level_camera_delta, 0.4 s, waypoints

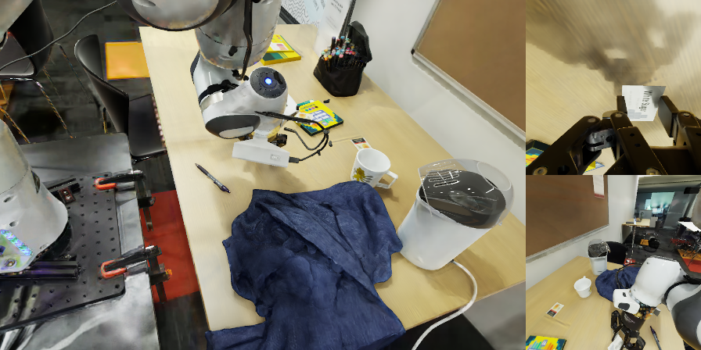R 70 607 693, 7 88 47, -99 1 13, 35. Camera 653, 9 72 69, 99 -13 0

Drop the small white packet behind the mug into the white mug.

R612412475487551511489
